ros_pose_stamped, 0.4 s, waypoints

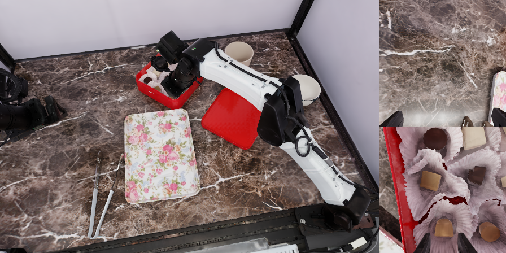R 471 -23 57, 32 25 -91, 63 -78 0, 30. L 359 331 141, 44 -21 -88, 14 -95 29, 95. Camera -35 4 716, 48 -8 -88, -16 -99 0
right_pose: {position: {x: 0.4707, y: -0.0226, z: 0.0566}, orientation: {x: -0.923, y: -0.325, z: -0.196, w: 0.067}}
right_gripper: {position: 0.0300}
left_pose: {position: {x: 0.3591, y: 0.3309, z: 0.1408}, orientation: {x: 0.963, y: 0.103, z: 0.212, w: 0.130}}
left_gripper: {position: 0.0954}

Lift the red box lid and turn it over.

right_pose: {position: {x: 0.4656, y: -0.0377, z: 0.1348}, orientation: {x: -0.921, y: -0.292, z: -0.244, w: 0.084}}
right_gripper: {position: 0.0298}
left_pose: {position: {x: 0.3593, y: 0.3307, z: 0.1411}, orientation: {x: 0.963, y: 0.103, z: 0.212, w: 0.130}}
